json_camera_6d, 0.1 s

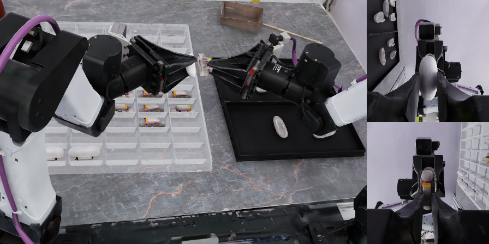R 62 -112 795, -89 -42 19, -14 64 76, 12. L 7 -114 789, 73 -43 52, 16 -64 -75, 22. Camera 713, 16 -62 -77
{"right": {"position": [0.062, -0.112, 0.795], "rotation": [0.437, -0.647, 0.625, -0.143, 0.636, 0.758], "gripper": 0.012}, "left": {"position": [0.007, -0.114, 0.789], "rotation": [-0.659, -0.638, 0.398, 0.161, -0.637, -0.754], "gripper": 0.022}}

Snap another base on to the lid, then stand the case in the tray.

{"right": {"position": [0.055, -0.106, 0.789], "rotation": [0.407, -0.656, 0.636, -0.141, 0.643, 0.753], "gripper": 0.000}, "left": {"position": [0.016, -0.109, 0.786], "rotation": [-0.642, -0.648, 0.410, 0.162, -0.637, -0.754], "gripper": 0.000}}
